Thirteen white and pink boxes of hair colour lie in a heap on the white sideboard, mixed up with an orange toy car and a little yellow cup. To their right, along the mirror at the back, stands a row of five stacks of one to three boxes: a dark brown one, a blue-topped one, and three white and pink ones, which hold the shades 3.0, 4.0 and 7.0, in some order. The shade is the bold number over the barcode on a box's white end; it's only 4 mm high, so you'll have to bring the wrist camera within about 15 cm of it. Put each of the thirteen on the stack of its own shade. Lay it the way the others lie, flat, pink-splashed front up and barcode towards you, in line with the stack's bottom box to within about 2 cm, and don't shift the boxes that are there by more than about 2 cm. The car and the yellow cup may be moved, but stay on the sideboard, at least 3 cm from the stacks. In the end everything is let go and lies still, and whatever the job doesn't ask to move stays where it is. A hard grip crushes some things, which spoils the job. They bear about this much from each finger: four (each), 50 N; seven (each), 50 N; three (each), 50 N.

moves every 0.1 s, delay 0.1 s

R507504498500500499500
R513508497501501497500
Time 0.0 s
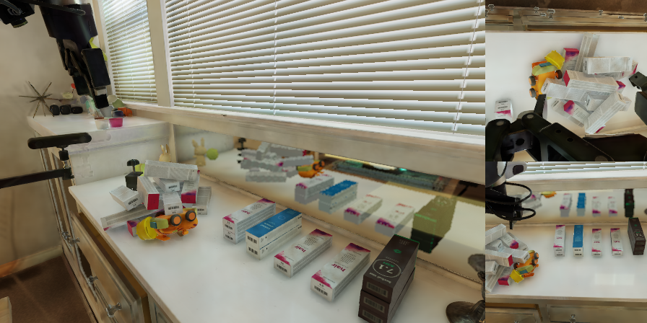C517 R424513384495595529429476566087e352454272

R532520492502502493500
R550531488503503490500
R566541482503504487500
R574547479503504485500
R577550478503504484500
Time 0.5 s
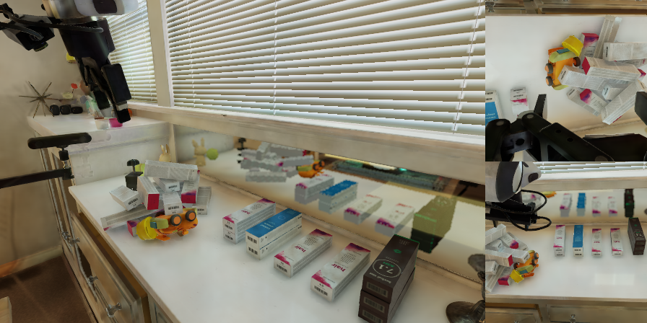C517 R440523381506594533430481568087e354453274

R578550478503504484500
R577550478503504484500
R578549479503503484500
R578549479502503484500
R578550479502504484500
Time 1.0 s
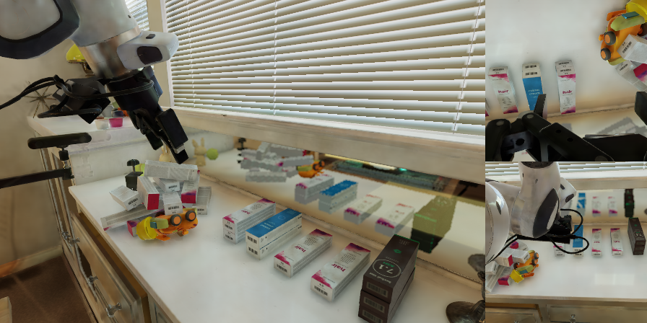C517 R468541374527589538431490572087e362448283

R572546482501503485500
R564542485501503487500
R548531492501502490500
R536521497501501493500
R524508501500500495500
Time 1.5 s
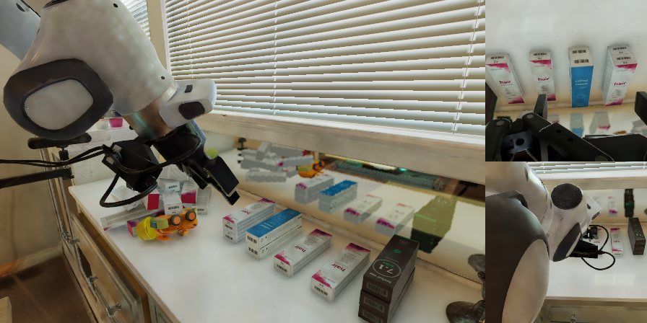C517 R487556367540583538434498575087e379444292

R516500503500499497500
R511496503
R508495502
R506495501
R506496501
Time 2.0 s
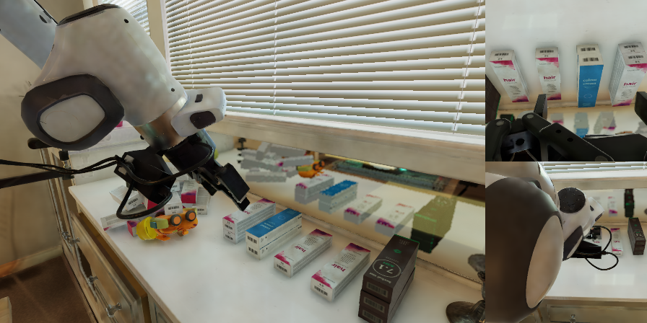C517 R491558367542583537434500575087e385444295

R505497501
R503498501
R502499500
hold
hold
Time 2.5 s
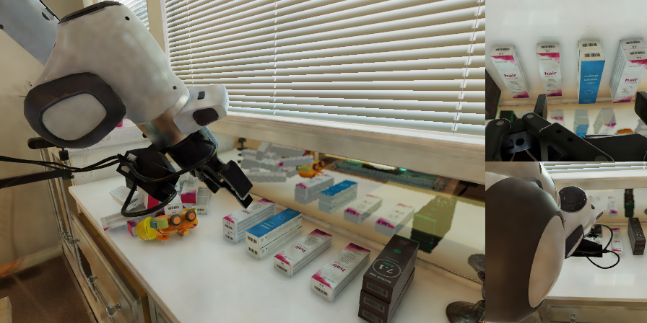C517 R492557368543582538434500575087e384444296

hold
R496500506500501501500
R492499512500502503500
R480498529500504508500
R470497542499506513500
R461496555497507518500
R457496560496508521500
R456495562495509522500
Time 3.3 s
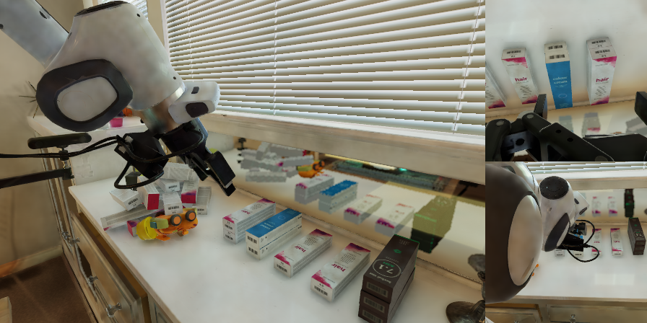C517 R480555385532587537437490577087e382443301

R457496562494510522500
R458497562492511521469
R459497562491511521469
R459498563491511521472
R459498565490511521483
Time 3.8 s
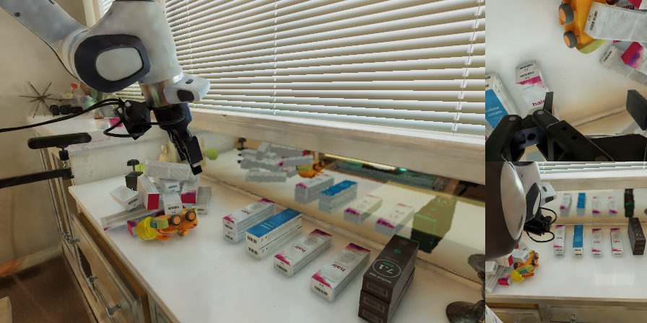C517 R463552409513594532448479583069e384444309

R458498566490511521493
R458497568490511522500
R458497569490511522500
R458496569489511522500
R463497562490511519500
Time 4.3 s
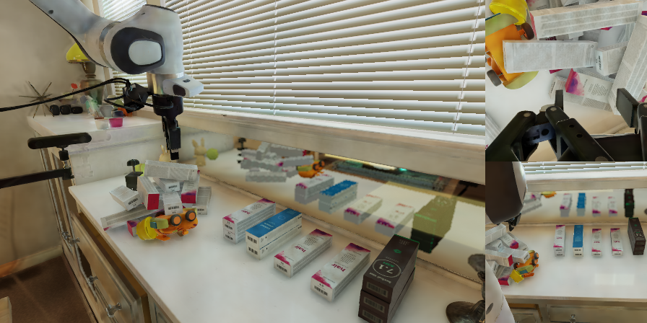C517 R443550437489597522465475590057e393448324

R468497555490510517500
R478498540492508513500
R486497527493506510500
R494497513494505507500
R498496504495504504500
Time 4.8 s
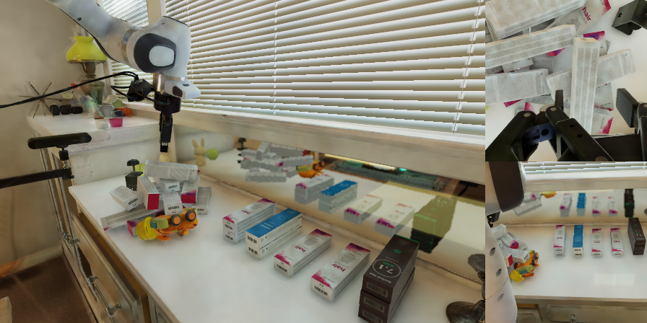C517 R434550453476595518474476594057e400453337

R499495498496503503500
R498495495496503502500
R498495494496503502500
R498496494496503502500
R499497495497502501500
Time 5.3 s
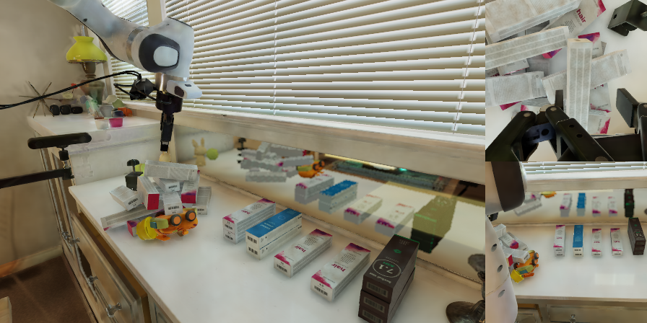C517 R434549454474595516476477594057e401455338

R500498496
R502499496
R502500497
R503501497
R502501498
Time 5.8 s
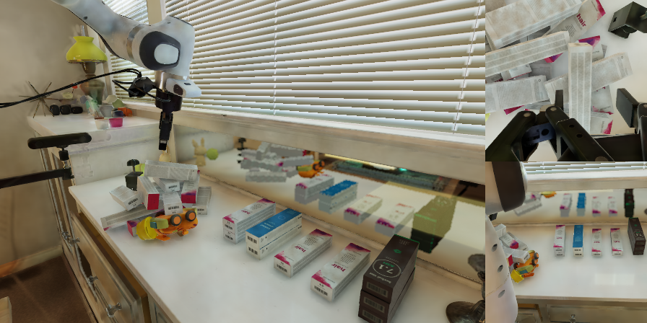C517 R433549453473595515478478595057e402455338

R501501498
R500500499
hold
hold
hold
